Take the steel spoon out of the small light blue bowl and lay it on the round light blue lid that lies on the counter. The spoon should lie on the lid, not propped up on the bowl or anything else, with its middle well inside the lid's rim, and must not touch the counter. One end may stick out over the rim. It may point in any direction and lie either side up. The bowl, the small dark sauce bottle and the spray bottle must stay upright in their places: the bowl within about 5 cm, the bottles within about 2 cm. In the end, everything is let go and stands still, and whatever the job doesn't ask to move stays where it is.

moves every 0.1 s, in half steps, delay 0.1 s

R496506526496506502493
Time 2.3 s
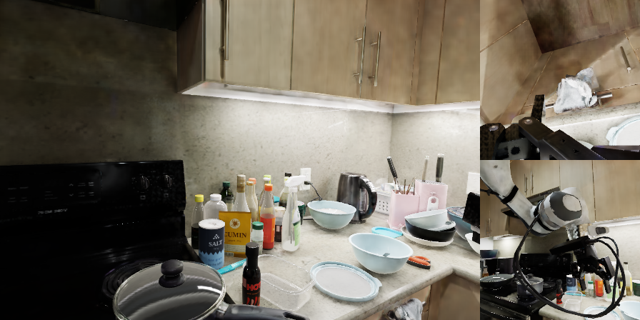C506 R630553369515598515403517485089e630450247

R491514554494512504493
R487520582492518506488
R483526602488520508493
R481530606488520508495
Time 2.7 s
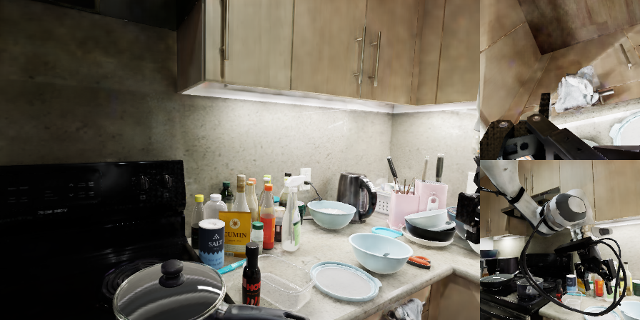C506 R629554374514598513402515489077e629449254

R479534610488520508493
R479534610486522508493
R479530604488520506495
R481530602486522506493
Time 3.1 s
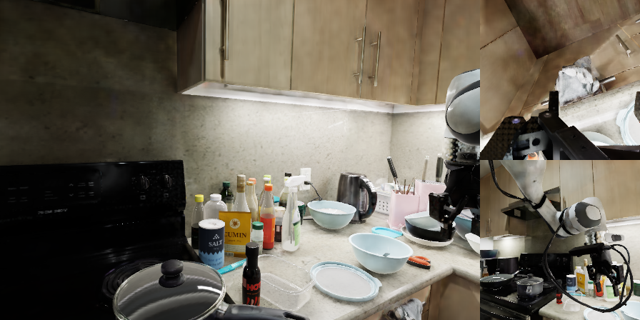C506 R627559388511599507401511498067e626448273

R481530600484522506493
R481528596484522508495
R481528598484522508493
R481530600486522508493
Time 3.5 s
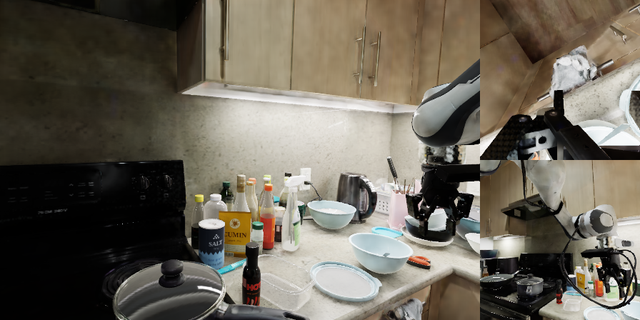C506 R625563402507600501400507507059e623450290

R483530596486520506495
R483532598486520506493
R483534598484522506493
R485534596484522506495
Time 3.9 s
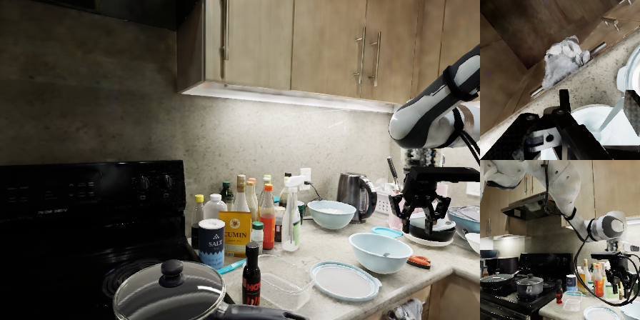C506 R622568416503600495402503517046e621458307

R485538596486522506493
R487538590486520506493
R491534580488518506495
R493528570488516506500
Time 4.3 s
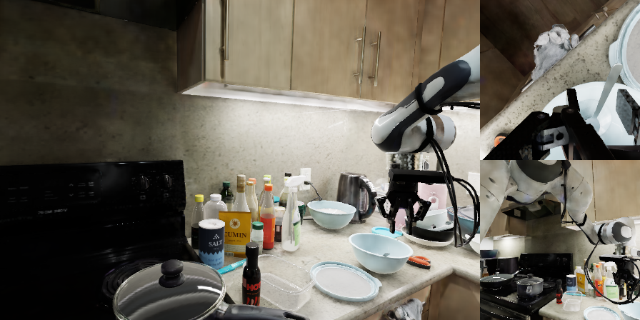C506 R620573427500600490403502525039e620465319

R495518550492512504500
R494514542492510504500
R492512534492510504500
R492510530492510504500
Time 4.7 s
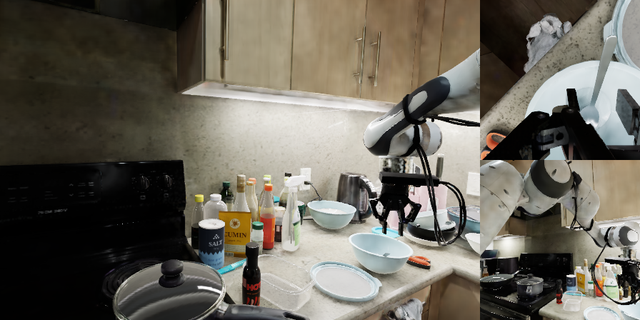C506 R619576434498599487404501530039e619473328

R492510526494508504500
R494510524494508504500
R494510522494508504500
R492510520494508504500
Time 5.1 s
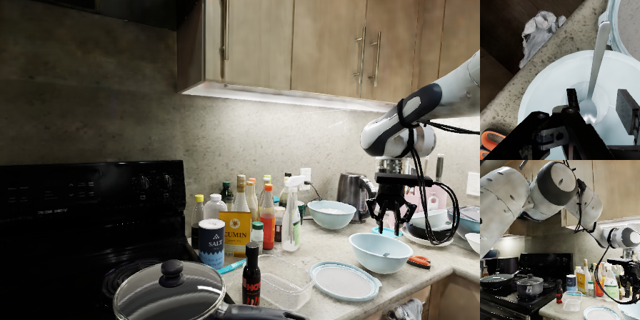C506 R619578438497599486405501532039e619477331

R492510520494508504500
R494506514494506504500
R494504510496504504500
R494500504496504504500
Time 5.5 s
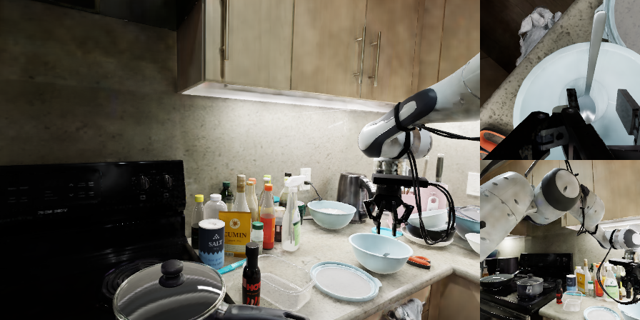C506 R619579440496599485406501534039e619480334

R494500502496504504500
R494498500496504504500
R494498498496504504500
hold
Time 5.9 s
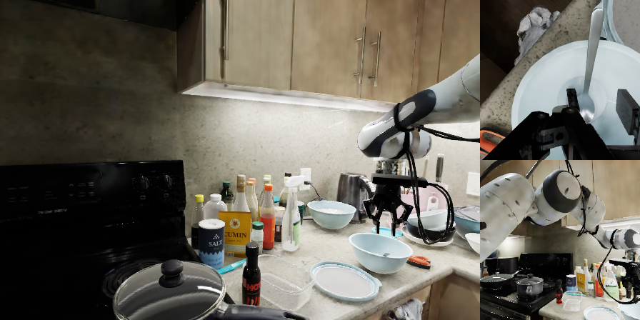C506 R618579440495599485406501534039e620481334

hold
hold
hold
hold
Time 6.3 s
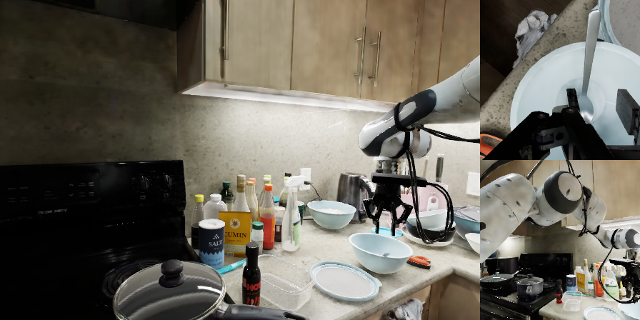C506 R618579440494598484407500536039e620482335

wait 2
R500522498
R496542496
R494564494
R494574494
R496572494
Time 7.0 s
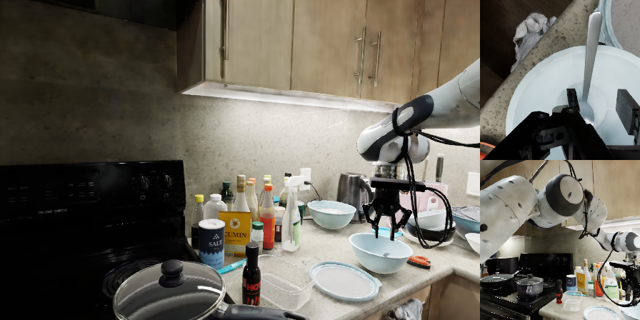C506 R617584440493598482407500536039e620483336

R498552494
R498540494
R498530494
R498528494
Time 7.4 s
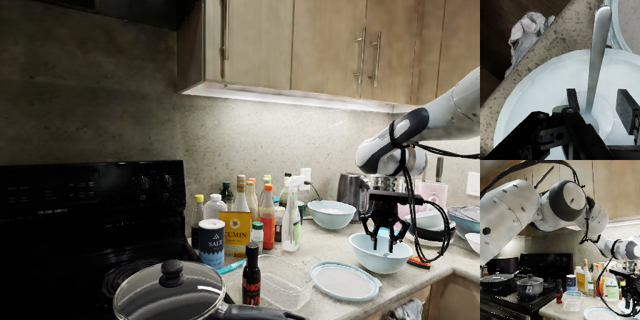C506 R617592439493598481407500536039e620486338

R498526494
R498526494
R500520494
R500520494
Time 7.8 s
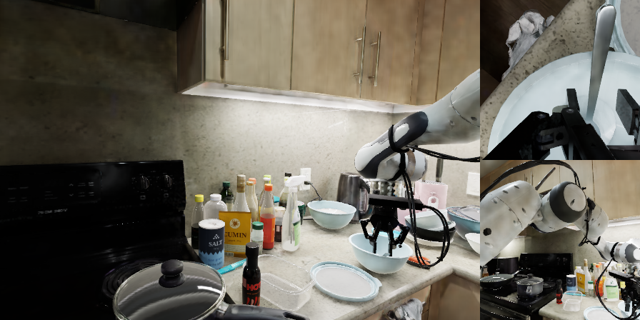C506 R616595439493598482407500536039e619487338

R500520494
R500520494
R500516494
R500512496
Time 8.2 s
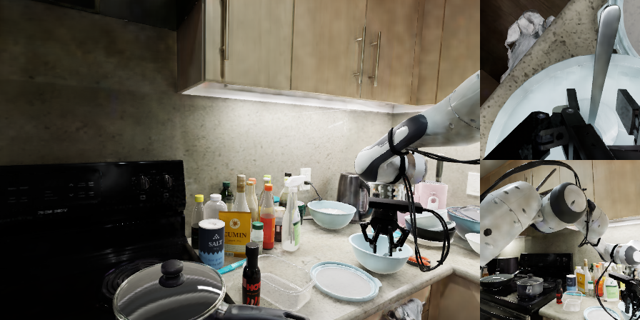C506 R616598438493598482407500536039e619487339

R500508496
R500506498
R500504498
R500504498
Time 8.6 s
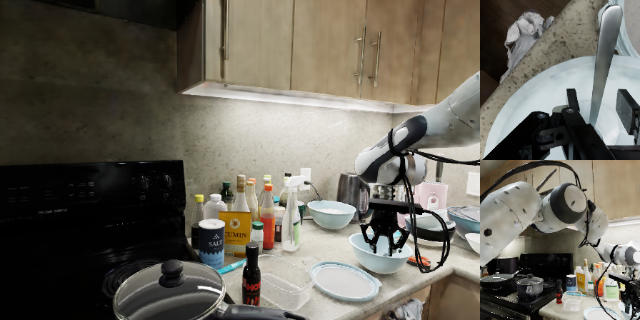C506 R616598438493598482407500536039e619487339

R500504494504500498462
R500500494502500498462
R498494492500500500465
R500490494500500500476
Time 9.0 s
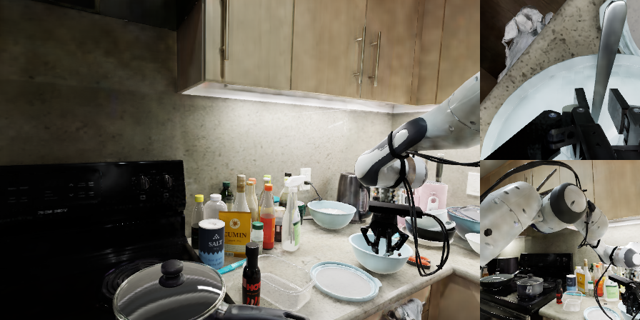C506 R616600438493598483407500536020e619487339

R502490496500500500486
R502494498500500500491
R502498498500500498492
R502500500500500498492
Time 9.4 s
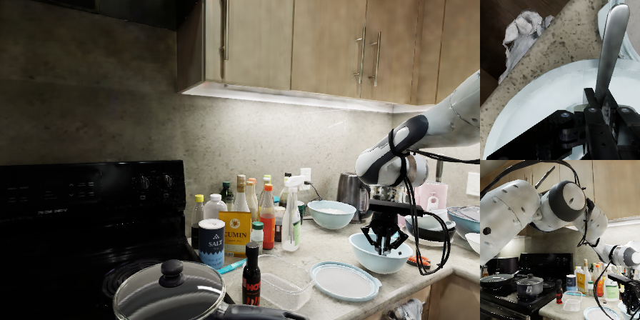C506 R616599438493598484407500536009e619486338

hold
hold
hold
hold
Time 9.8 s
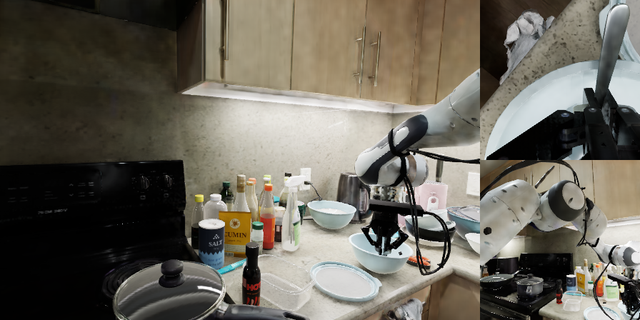C506 R616599438494598483407500536009e619485337

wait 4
R498482500504494500492
R496462500508490500492
R486430492516478500492
R480406480524466498492
R462408462528460498492
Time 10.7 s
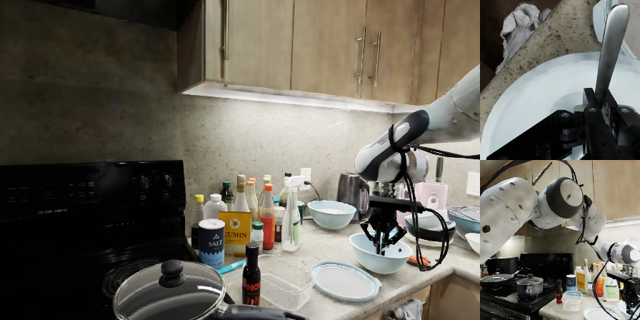C506 R614592440494599491405497530009e618481334

R447420443528456496492
R451446441520464496492
R445474435520464496492
R441492435522462496492
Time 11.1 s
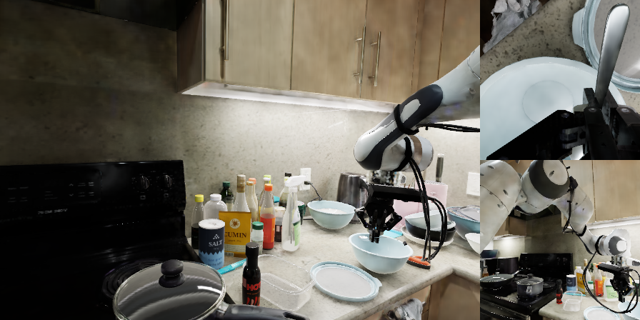C506 R607583436495600502401495515009e616470325

R451502445520468496492
R445514443522466496492
R443520445524462494492
R453520453522466494492
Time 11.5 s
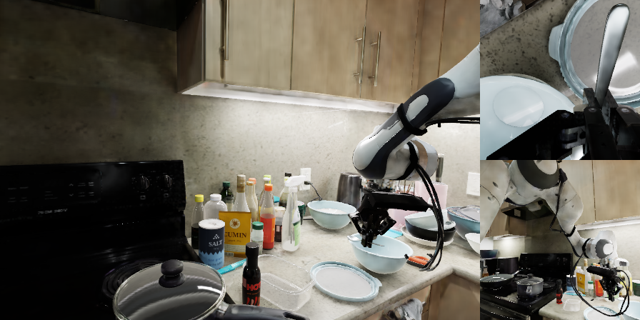C506 R597584430495599513400495499009e615464318

R456530456520468496492
R462534462520468496492
R466534470518470496492
R476526476514476496492
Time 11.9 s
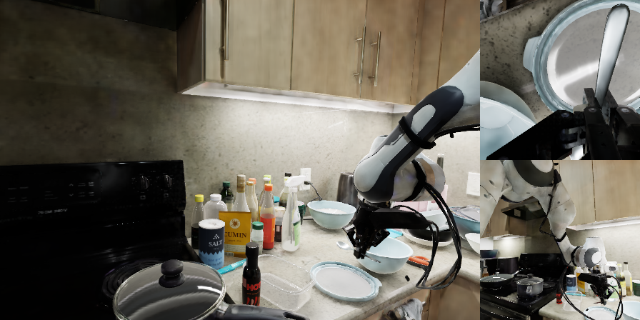C506 R590590424494597523401497485009e613462315

R480522484510482496492
R484520492506488498492
R484520496504490498492
R484520500502492498492
